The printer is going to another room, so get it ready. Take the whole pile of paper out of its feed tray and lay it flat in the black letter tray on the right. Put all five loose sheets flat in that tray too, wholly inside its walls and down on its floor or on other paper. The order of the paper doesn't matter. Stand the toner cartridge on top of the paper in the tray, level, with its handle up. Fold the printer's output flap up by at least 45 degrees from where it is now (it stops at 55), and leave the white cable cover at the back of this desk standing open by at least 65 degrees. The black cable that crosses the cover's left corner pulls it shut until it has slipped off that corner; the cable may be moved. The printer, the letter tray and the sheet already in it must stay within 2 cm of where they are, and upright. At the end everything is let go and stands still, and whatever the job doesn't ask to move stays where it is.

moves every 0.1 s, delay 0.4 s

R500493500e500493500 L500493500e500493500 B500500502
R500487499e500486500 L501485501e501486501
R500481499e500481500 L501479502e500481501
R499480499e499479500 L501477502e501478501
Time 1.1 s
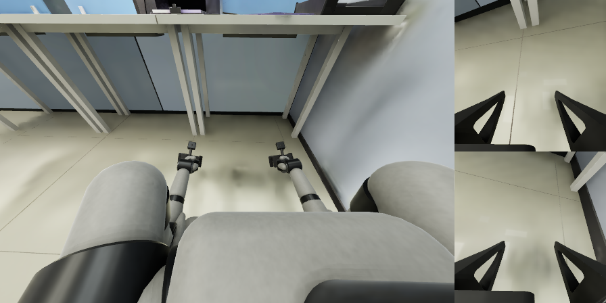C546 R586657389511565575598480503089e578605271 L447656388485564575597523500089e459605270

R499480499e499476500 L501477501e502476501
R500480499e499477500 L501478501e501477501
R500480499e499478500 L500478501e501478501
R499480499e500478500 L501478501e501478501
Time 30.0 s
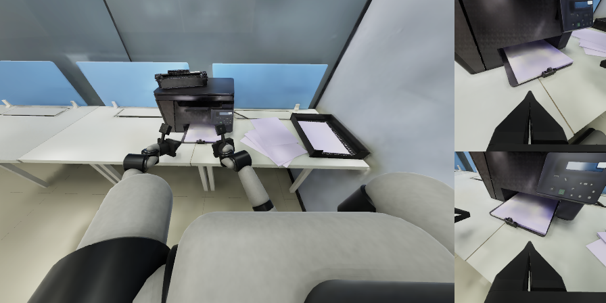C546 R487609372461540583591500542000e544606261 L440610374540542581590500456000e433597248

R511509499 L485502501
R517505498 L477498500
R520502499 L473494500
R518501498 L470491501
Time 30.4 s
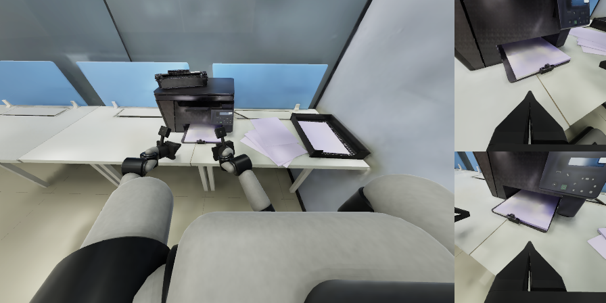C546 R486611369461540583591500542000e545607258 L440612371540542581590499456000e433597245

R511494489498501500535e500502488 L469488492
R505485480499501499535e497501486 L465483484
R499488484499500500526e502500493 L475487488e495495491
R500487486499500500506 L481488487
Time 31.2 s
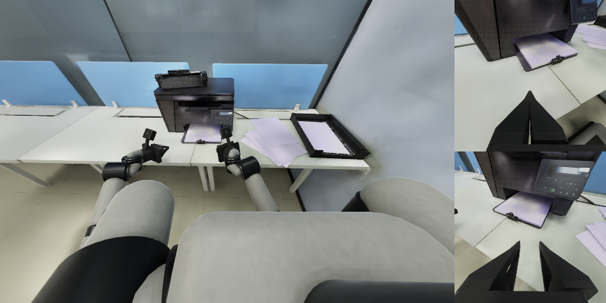C546 R493607363462541583591500542034e548608253 L426611365540543581590499457000e431596241

R498499496506499487500e502498499 L480490472502503500500
R494502495506498487500 L488497467503505499500
R495504495504499490500 L492501474503504499500
R500500499505500490500 L500504476503504499500
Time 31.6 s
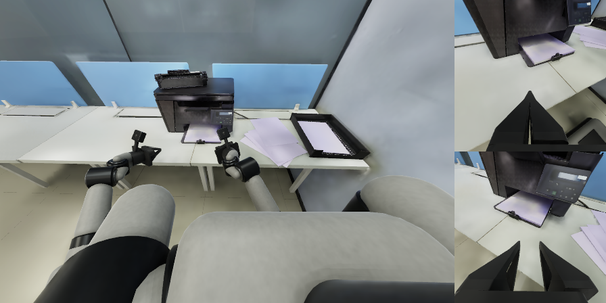C546 R492604360465540585590490542034e550608253 L418608359540543581590499457000e430595236

R499498498505499489500 L506506474505506499500
R498500497505499488500e500498500 L507510470505507499500
R501501499503500492500e494500494 L503505480503504500500
R497503497502499494500 L501503481503503500500
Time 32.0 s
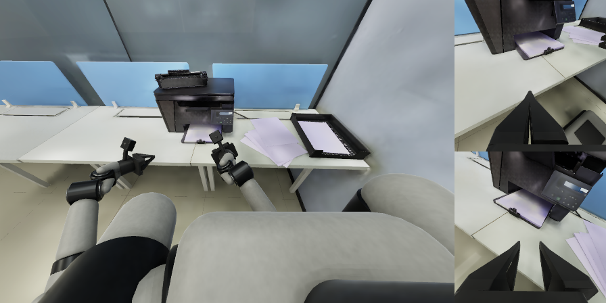C546 R489604358469538587586473543034e552608254 L416609348547540579587498450000e432595228

R496502496504499492500 L506504476505505500500
R495500496505499490500 L509509471505507499500e520505485
R500499499504501492500 L503507480503504499500e517506493
R500499499504500492500e499498500 L501506482503503500500
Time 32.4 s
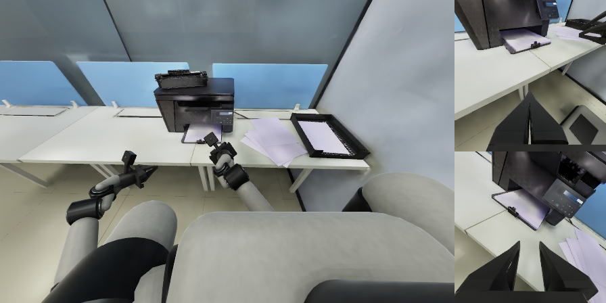C546 R489604358472536589580458542034e553607255 L421615338555535576582497442000e437597220

R499500499505500490500e499498500 L505509476504505500500
R495502496504499490500 L509513470504507499500
R497502497502499493500 L503511478501503499500e516504495
R499497499505499490500 L497501492e512505502
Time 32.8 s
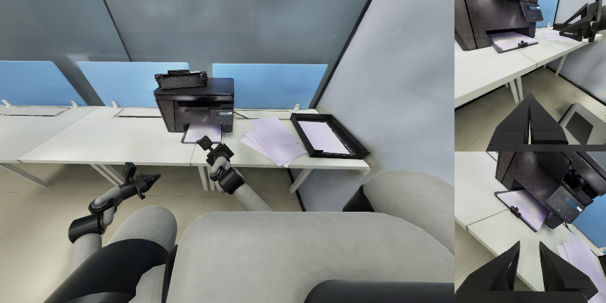C546 R486603357475533591574447540034e554606257 L426618329562529572576498435000e444599215

R496499497508499485500 L493496501
R492502496509498483500e502495509 L493492503
R495501499509499483500e500495509 L494494502
R491503499507498484500 L494495501
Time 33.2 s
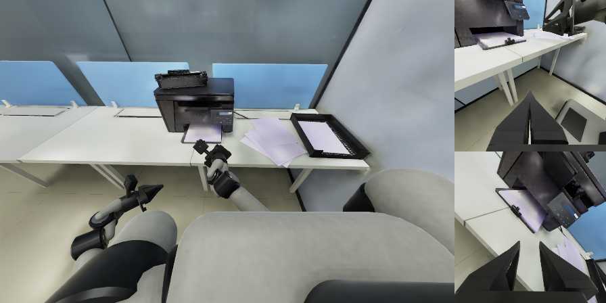C546 R484603356477531592566436538034e554606258 L430624319568525568571497430000e449600211

R489502499508498483500 L493495501
R488502502508499483500 L495495501e504502506
R487504503507499483500 L497497501e505503506
R487504503506499485500 L498497501
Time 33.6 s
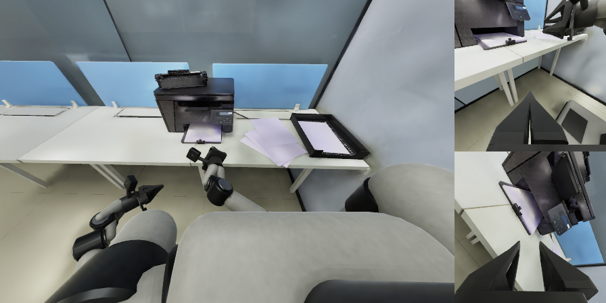C546 R481604354480525595547418532034e556604263 L430624319568525569572497430000e450601212

R489502504506499487500
R491501503505499490500
R496499503503500494500
R496499502502500496500
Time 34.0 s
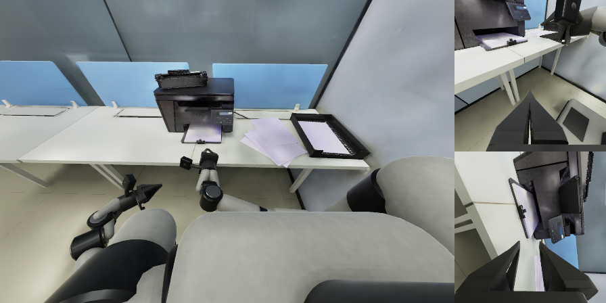C546 R475607354482520596525406524034e554600270 L429623320568526569572499430000e451601213

R495500502503500495500
R494502501503500493500
R495501501502500493500
R495499502503500494500
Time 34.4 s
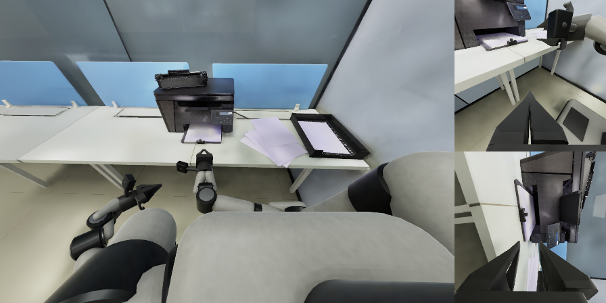C546 R472609354483517597512403519034e551597275 L429623320567526569572499430000e451601213

R497498502503501496500e494499500
hold
hold
R502501500
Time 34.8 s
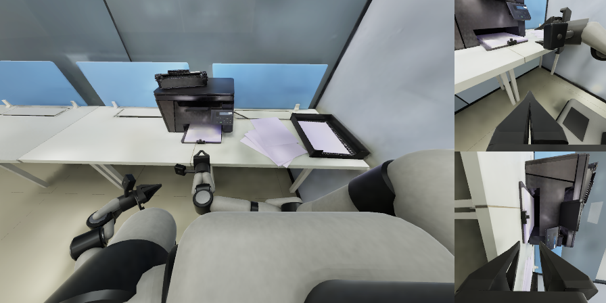C546 R469610355483515597503401516034e549596277 L429623320567526569572499430000e451601213

R502501501
hold
hold
hold
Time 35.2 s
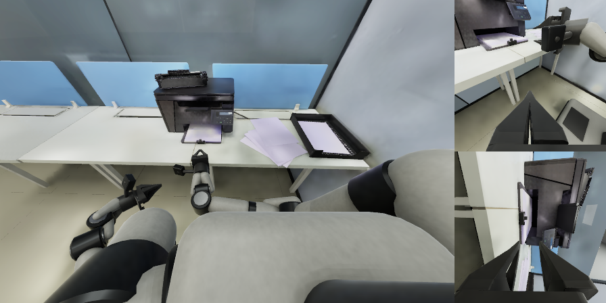C546 R468609355483513598500401513034e548595277 L429623320567526569572499430000e451601213

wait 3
R505496501498500505466 L498492513
R509494501496501509466 L495486526
R511491501496501511481 L494481535
R507496499497500507500 L496488525
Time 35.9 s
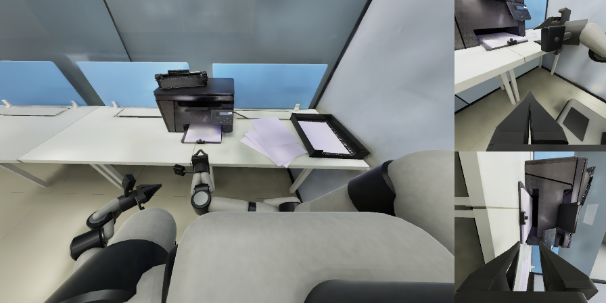C546 R468610355484513598500401513034e548596277 L429623320567526569572499430000e451601214

R508496500497501507500 L494491523
R509495500496501510500 L493491528
R511492501496501512500 L492486534
R507495500498500508500 L495487524
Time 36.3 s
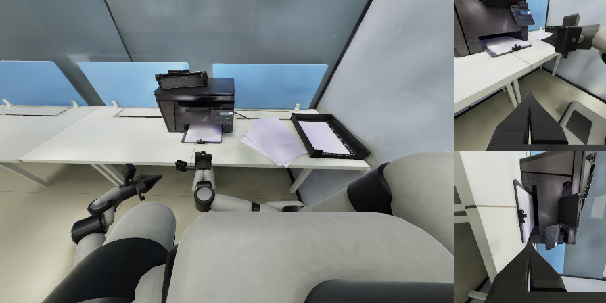C546 R471608356484516597511402518000e550598275 L428617329568526568571500429000e447602220

R507496500498501507500 L496492525
R509495501496501510500 L496496531499497500500
R510491502496501512500 L496493537498496500500
R507494501498501507500 L497491524
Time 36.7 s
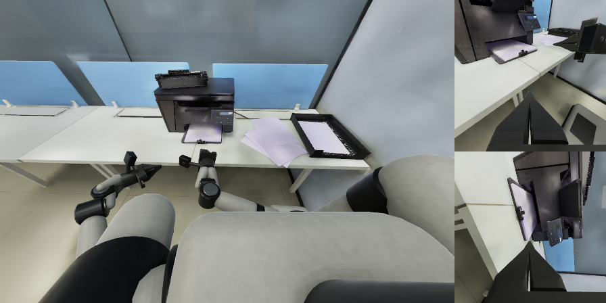C546 R475606357483520597524406523000e552600271 L426612339568526568571500429000e441601228

R506497501498501507500 L498498524498495501500
R508496502496501510500 L499505530496492502500
R510494503496501512500 L502504537496491502500
R505496501498500507500 L500497525499494502500
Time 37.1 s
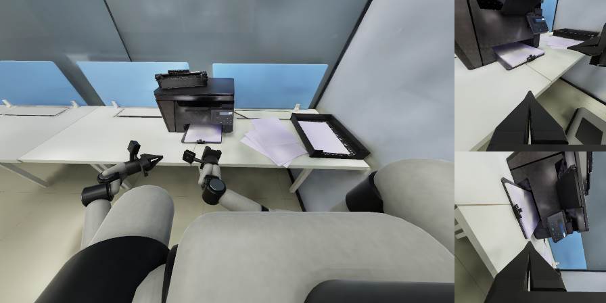C546 R478605357482522596536411528000e554602268 L425609350567527570572500431000e438600236

R505498502497501507500 L500500525498493502500
R507497504496501510500 L500506532496491502500
R509495506496501511500 L503507537495491502500
R504496503497500507500 L500499525498494502500
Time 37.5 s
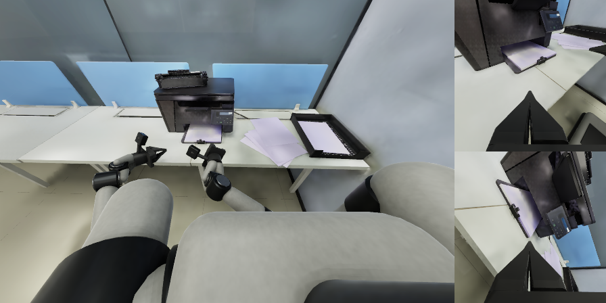C546 R481604359480525595547418531000e554604264 L425609362559531574578499438000e436599243

R503498502496500507500 L500499525498493502500
R504498505495500510500 L501505532496491502500
R507497507495501512500 L504508537495491502500
R503496504497501508500 L501498526499494502500
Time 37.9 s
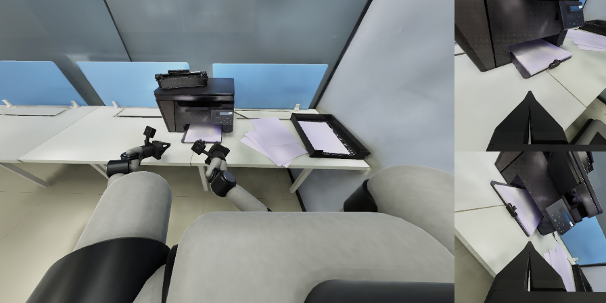C546 R484604361479528594557426535000e554605261 L426610373551537578584500446000e435598252

R503497505496501511500 L499496511500497501500
R507498509493501516500 L498502502
R511497511492502518500 L498507499
R508495510492501518500 L499506499
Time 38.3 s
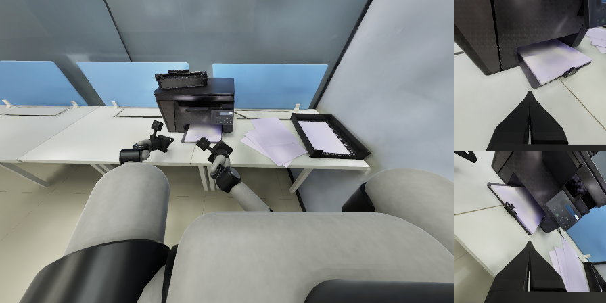C546 R487605363477531592566435538000e552606259 L427612385541542581589500454000e436596260

R503495506496500511500e495500498 L499505499e497497497
R505495508496501510500 L499505499
R503496506498500507500e499499503 L501505499e498498498
R508495510497501510500 L500502499
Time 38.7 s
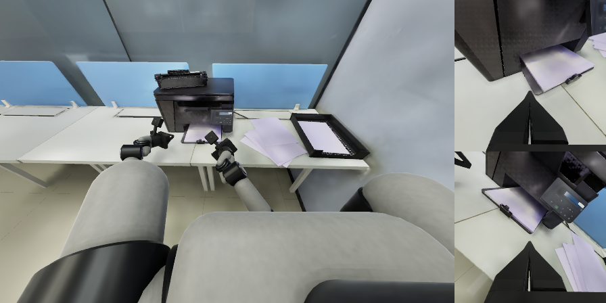C546 R491606367472535589578455542000e549607256 L427609387540542582589501455000e436595263

R504495507498501508500e499498503 Le499499499
R509498516496503509500
R504498512497501507500e498497509 L501498501e499498500
R507499517497502507500 L501498501
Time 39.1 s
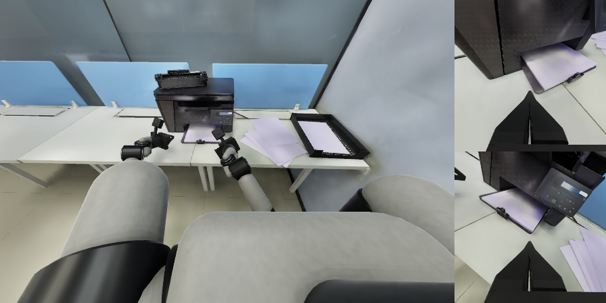C546 R493607369468538587584468544000e547607256 L427611387539542582590501456000e436595262

R503500515497501507500
R506502518496502507500 L500498500
R501496510499500504500e499496509 L500498500e500499500
R500495510499500503500 L500498500
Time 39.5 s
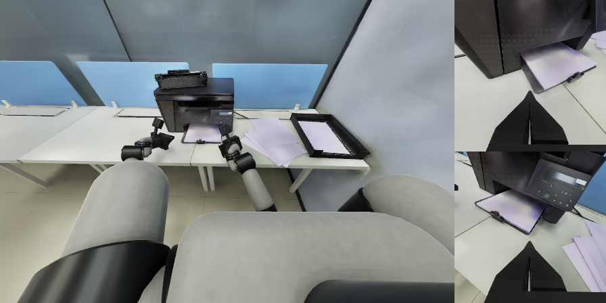C546 R496608374466539586588481543000e545607258 L427611387539543582590500456000e436595262

R502497512499500503500
R505500512498501504500 L500498500
R501497509499500504500 L500498500
R500495508
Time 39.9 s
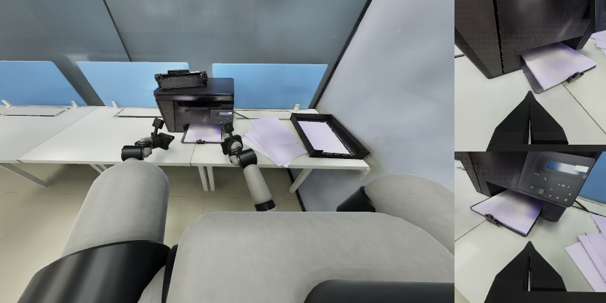C546 R497610379464541584590490543000e543606261 L427611387539543581590500456000e435595262

R500496508500500502500
R500496509499500503500
R500496509499500503500
R500495506
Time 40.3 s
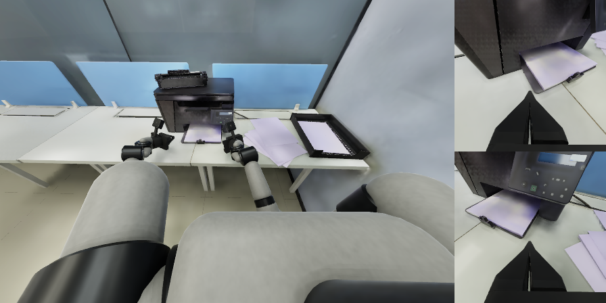C546 R499612382464542583591496542000e542605263 L427611387539543581590500456000e435595262

R499494503
R498494502
R499495502
R499495502
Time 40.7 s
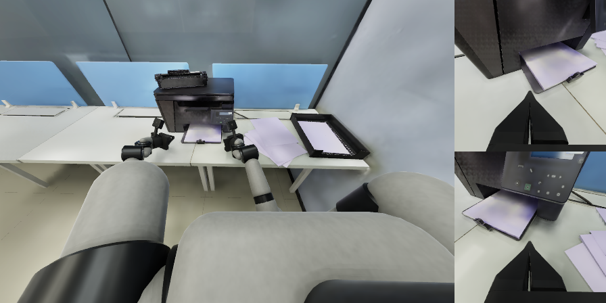C546 R500613385464543583591499541000e540605265 L427611387539543581590500456000e435595262

R499494502
R499495501
R499497500
R499498500
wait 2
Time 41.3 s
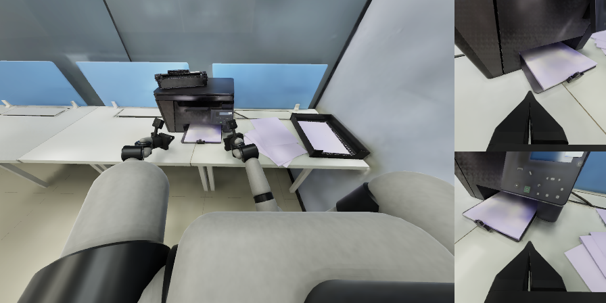C546 R500612386463543583591499541000e540604265 L427612387539543581590500456000e435595262

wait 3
R495503508 L506504510
R490507516 L512509519
R489508521 L517511525
R490505521 L516504526
R495501514 L509499517
R499502506 L504501508
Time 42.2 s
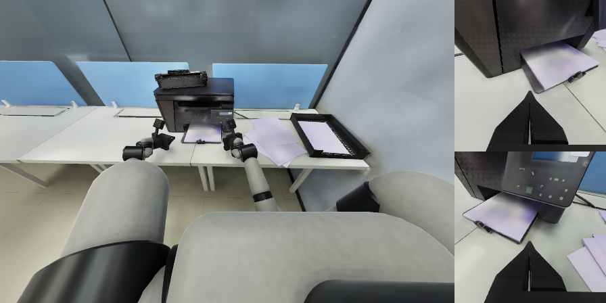C546 R498614387462542582591499542000e540604267 L428614388539543581590500457000e436594263

R503506503 L500506503
R503510502 L501510502
R503510502 L503510503
R499505502 L507505503
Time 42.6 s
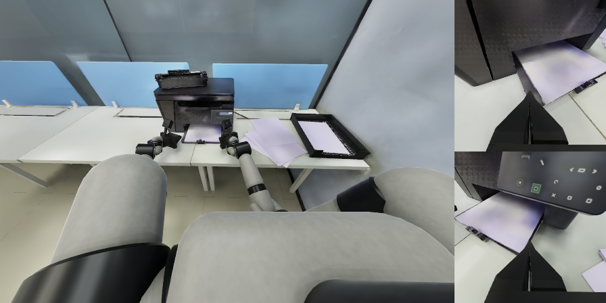C546 R493617393461542582590500543000e537601272 L433618395540543581590499457000e439593270

R496502502 L510501502
R495499502 L513500502
R495498502 L513499502
R496498502 L509499501
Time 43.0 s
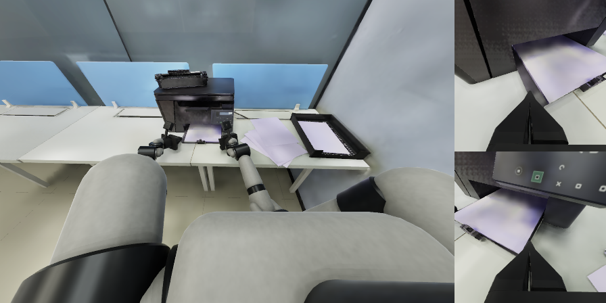C546 R493620394461542582590500543000e536600272 L433621396539543582590500457000e439594270

R496498501 L508498500
R495499501 L510499500
R493498500 L513499501
R494498500 L512499501
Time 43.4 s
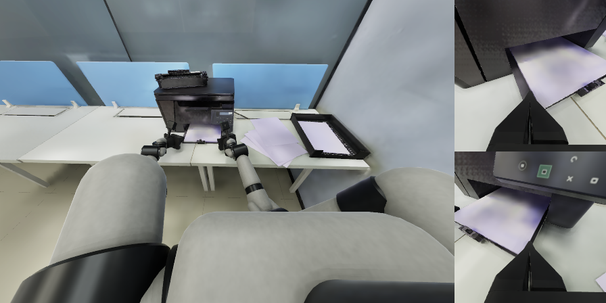C546 R491621395462542582591500542000e535600273 L436621397539542582590500457000e441594271

R495498499 L512499500
R495498499 L512499500
R495498499 L512499500
R495498499 L512499500
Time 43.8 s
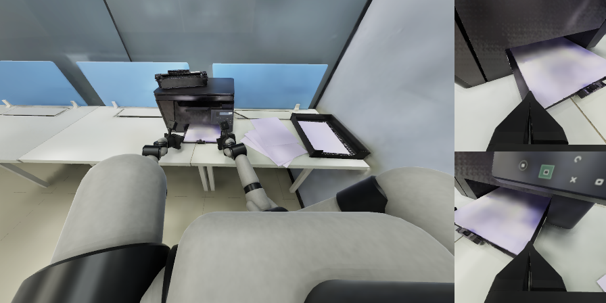C546 R491621395464542583592499540000e534599274 L436621397537543583591502459000e441594270

R495498499 L512499500
R495498499 L511499500500503498500
R494498498 L510499500
R494498498 L510499500
R494498498 L510499500
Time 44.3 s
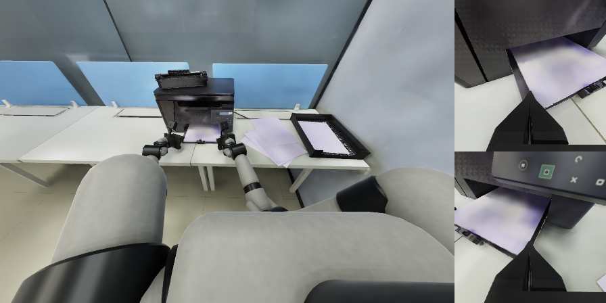C546 R491621395464542583592499540000e534599274 L436621397536543583591502459000e441594270

R495498498 L511500500
R494498498 L510500500
R495498498 L510499500
R494498498 L510500500
R495498498 L510500500
R494498498 L510500500
R494496498 L510497500
R495494498 L510495500
R494492498 L510493500
R494489498 L510491501501502498500
R493483498 L509485500501502498500
R492478498 L508479500
R491475498 L506475500501502499500
R490474497501498502500 L506476500501503499500
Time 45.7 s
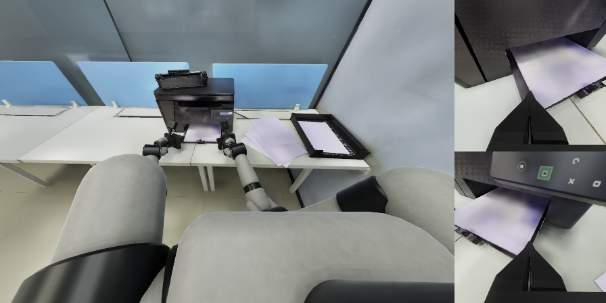C546 R491620395465543583592499540000e534599274 L437620397536544582591502459000e441594270

R490478489501498502500 L505479491501503498500
R490481480 L505484482501502498500
R492490470 L507490472501503498500
R494501477e508507486 L509501479499503497500e499506482
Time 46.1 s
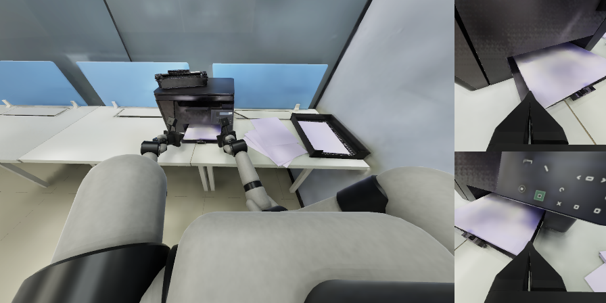C546 R491615395466543583592499539000e534599274 L437615396536544582591502459000e440594269

R493504474 L508502477499503497500
R494500481e509505491 L509497485500504497500e499503487
R492496489e509502497 L508494493500504498500e499500495
R493499482 L508497484500503498500
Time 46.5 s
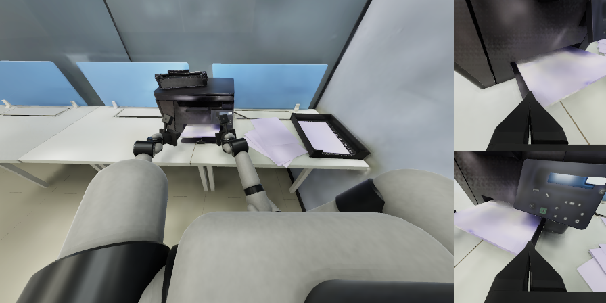C546 R490609389465541584592499539000e535601270 L436610390535543583592503460000e439596264

R492496483e508503493 L508495485500503498500e500503487
R492498489e508501497 L508498492500503498500e499500493
R493500480 L509498484500504498500
R493496482e508503492 L509496485500504498500e500502488
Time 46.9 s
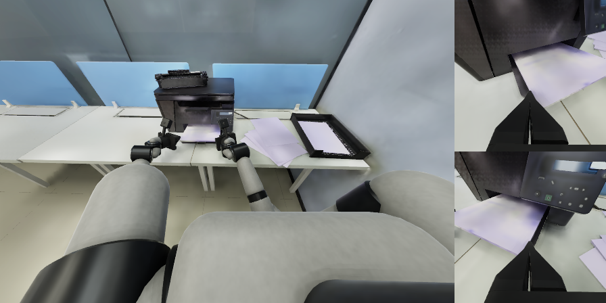C546 R490610383465542584592499539000e538603267 L436610384536543583591502460000e438598259

R492497474 L508498478500503498500
R493500481e508503491 L508498484499503497500e501502487
R492498474 L508497478500503497500
R493502481 L509501484500504498500
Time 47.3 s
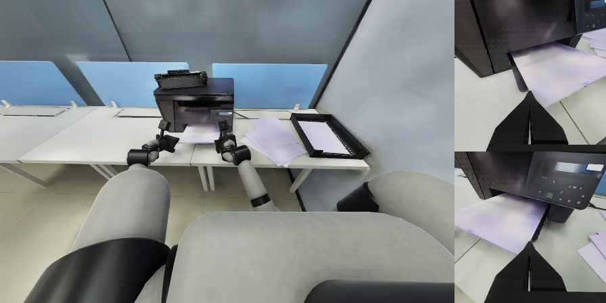C546 R490609378466542584592498539000e541605264 L436610379535543583591503460000e439599254

R492504488 L509504492500504498500
R494508495 L509506498500504498500
R494509496 L510506500500504498500
R501507495 L503504499500504498500
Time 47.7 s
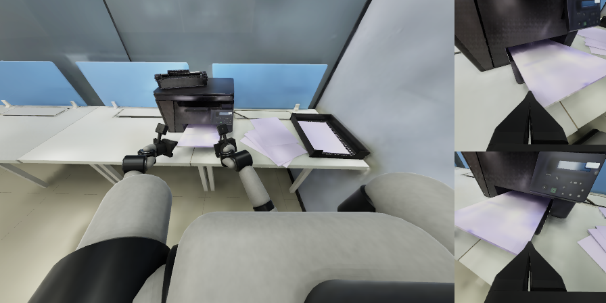C546 R490609371465542584592498539000e544606260 L435610372535543583592502460000e439601248

R506503494 L495500499500504498500
R511499495 L489496498500503499500
R516501496 L482494499
R513494488499501499535e501502486 L472491491
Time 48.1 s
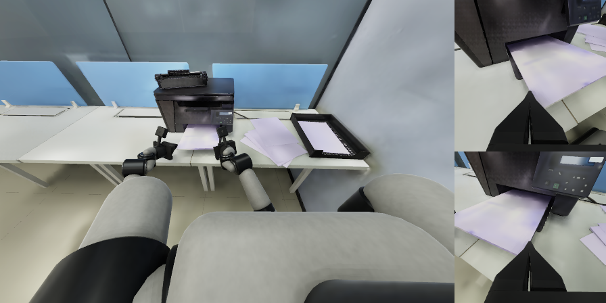C546 R489611370465542584592498539000e545607258 L435612371536543583591502460000e440601246

R510487480500501498535e500502483 L466487482
R503481475500500499526 L466484478
R504490485499501499507e507500495 L482493486e495496490
R507498494 L491495494
